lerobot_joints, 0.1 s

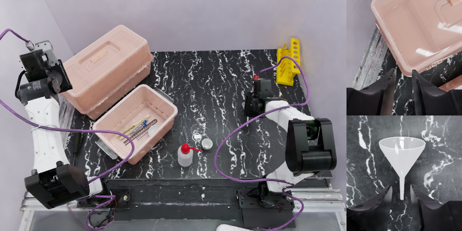R joints 3 91 50 -16 5 10, 354 -294 50, 55 -6 -83, -13 -99 -2, 28. L joints 20 74 83 -45 1 -1, 336 427 297, 76 27 -59, 35 -94 1, 26. Camera -176 11 941, 50 3 -86, 1 -100 -3
{"right_j1.pos": 3.2, "right_j2.pos": 90.9, "right_j3.pos": 50.1, "right_j4.pos": -15.9, "right_j5.pos": 4.8, "right_j6.pos": 9.6, "right_grip.pos": 31, "left_j1.pos": 20.3, "left_j2.pos": 74.1, "left_j3.pos": 82.5, "left_j4.pos": -44.9, "left_j5.pos": 0.5, "left_j6.pos": -0.7, "left_grip.pos": 28}

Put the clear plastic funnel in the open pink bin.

{"right_j1.pos": 3.0, "right_j2.pos": 93.7, "right_j3.pos": 49.5, "right_j4.pos": -14.0, "right_j5.pos": 4.6, "right_j6.pos": 9.5, "right_grip.pos": 32, "left_j1.pos": 20.3, "left_j2.pos": 74.1, "left_j3.pos": 82.5, "left_j4.pos": -44.9, "left_j5.pos": 0.5, "left_j6.pos": -0.7, "left_grip.pos": 28}
